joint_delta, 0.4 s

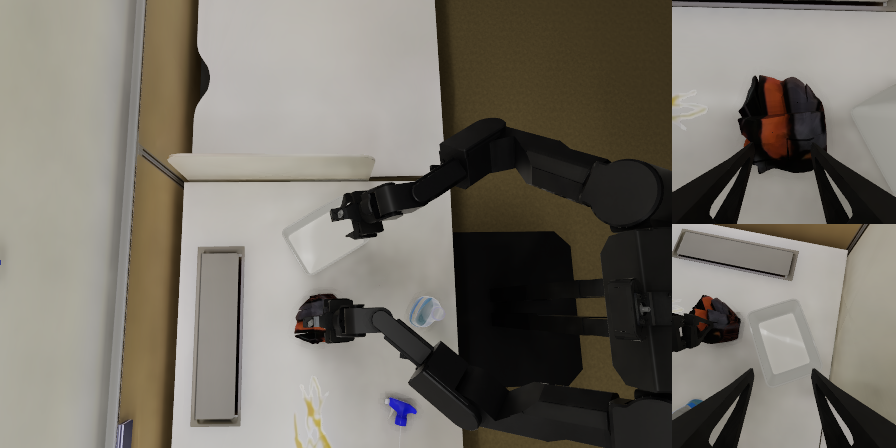R joints -33 31 34 -97 -37 -21 75, 516 -220 232, 53 11 -84, 20 -98 0, 65. L joints 43 1 -52 53 36 42 -59, 569 22 93, 41 2 -91, 2 -100 -1, 64. Camera 555 -14 1367, -1 -17 -98, -100 2 1

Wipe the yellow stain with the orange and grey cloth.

R500500500500500500500499 L498510510458512483531501
